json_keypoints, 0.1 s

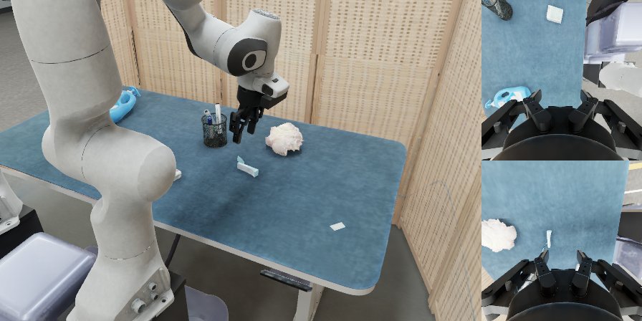R 443 -284 171, -1 17 -99, -99 12 3, 62. L 321 243 302, -2 0 -100, -100 -1 2, 85. Camera -378 -704 691, 74 39 -55, 46 -89 0
{"right": {"points": [444.0, -304.4, 289.2, 483.9, -289.5, 169.7, 402.5, -279.3, 172.0]}, "left": {"points": [323.6, 243.5, 421.6, 268.8, 242.8, 302.6, 373.7, 243.4, 300.5]}}

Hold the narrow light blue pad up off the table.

{"right": {"points": [480.5, -316.3, 247.6, 520.3, -296.7, 128.8, 439.1, -285.2, 131.9]}}
